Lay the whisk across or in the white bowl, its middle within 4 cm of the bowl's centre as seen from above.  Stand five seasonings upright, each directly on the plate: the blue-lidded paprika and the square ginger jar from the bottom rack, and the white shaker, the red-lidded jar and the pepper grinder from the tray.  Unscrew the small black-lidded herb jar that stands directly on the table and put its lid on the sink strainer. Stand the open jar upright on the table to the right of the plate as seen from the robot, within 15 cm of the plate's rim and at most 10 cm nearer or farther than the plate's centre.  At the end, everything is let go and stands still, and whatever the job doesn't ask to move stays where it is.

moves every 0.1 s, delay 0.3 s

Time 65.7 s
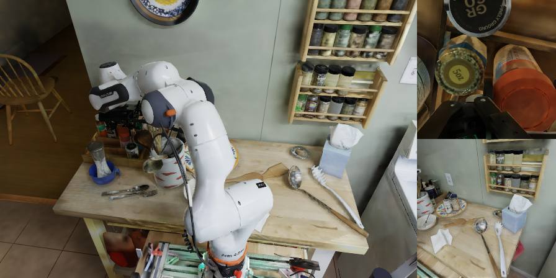C540 R404717519500600500400500494056e480616432

R502414486
R517420484498495499490
R531429484498490499490
R555442485498482499490
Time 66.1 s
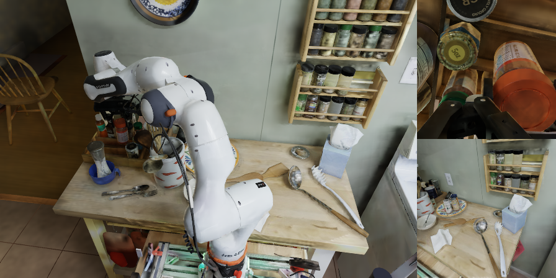C540 R402703520500600503400500494056e481613430

R575451486499477499490
R591463484498475499490
R598471479498475499490
R598482474498475500490
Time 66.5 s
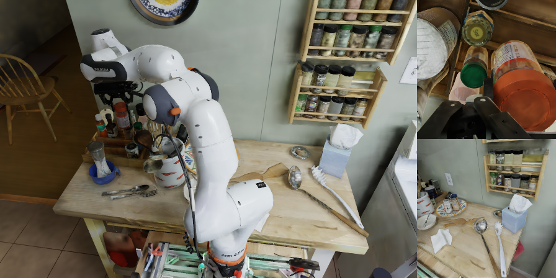C540 R409683521501600506401502485056e485606425

R596491471499476500490
R593502464498476500490
R591509459498477500490
R587517450498477500490
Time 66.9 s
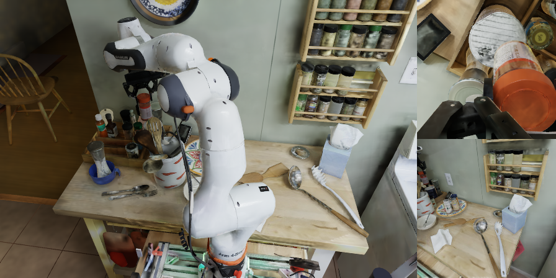C540 R436675523502600506407504463056e496596417

R584521444498476500490
R578526437498476501490
R574530433498476501490
R565536435499477501490
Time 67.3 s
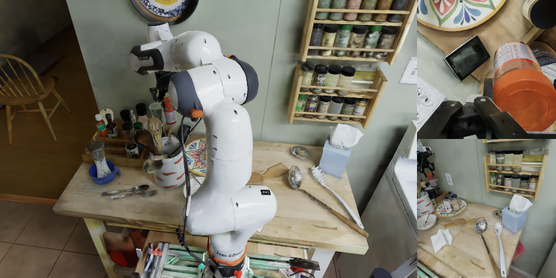C540 R463678519504600505418506443056e505589406

R558541438499479501490
R539544452500485502490
R524546465500490502490
R512546478500494503490
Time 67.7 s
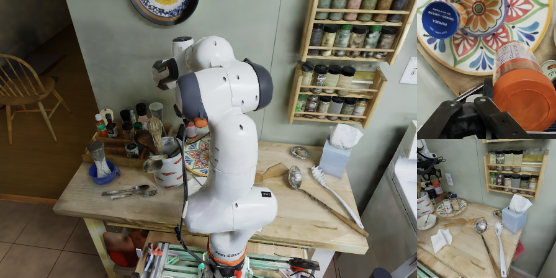C540 R485689506505600503432505427056e510584395

R507546486500496502490
R506542491500497502490
R506538494
R506529495
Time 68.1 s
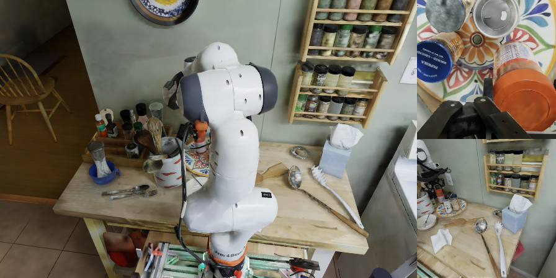C540 R493703499504600503439505421056e511584393

R506521495
R506511495
R506504494
R506499494
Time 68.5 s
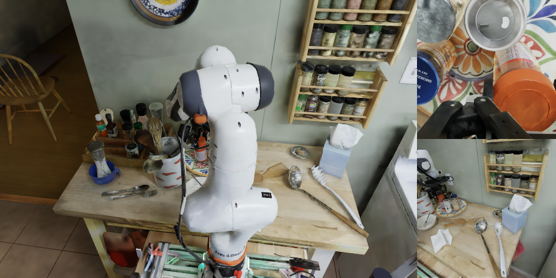C540 R493714499503600503440504420056e511585398

R506497493
R506497493
R505497493
R503496493
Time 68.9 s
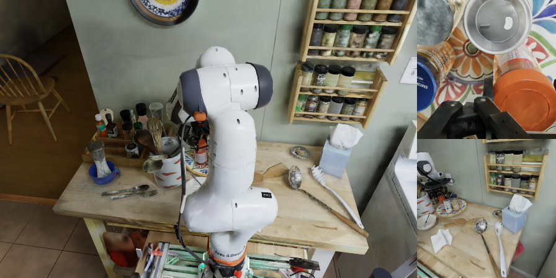C540 R493718499503600503440504420056e511586401

R500495494
R499495495
R498497497
R499499499
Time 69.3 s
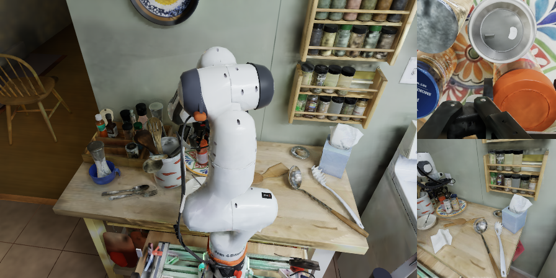C540 R495718498503600503441504419056e511586400

hold
hold
R499502501
R499502501
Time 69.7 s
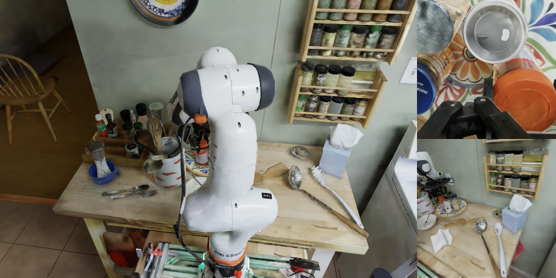C540 R495716497503600504441505419056e511585398

R499502501
R499501501
R499501501
R499501501
R499501501
R499501501
R499501501
R499501501
R499501502
R499501502
R499500502
R499500502
R499499502
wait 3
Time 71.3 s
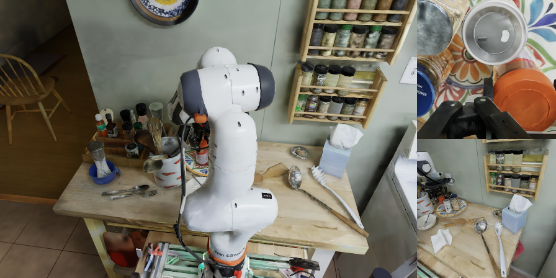C540 R495717497503600503441504419056e511585399

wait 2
R499504500
R499507501
R499507501
R499505502
R499502502501501500515
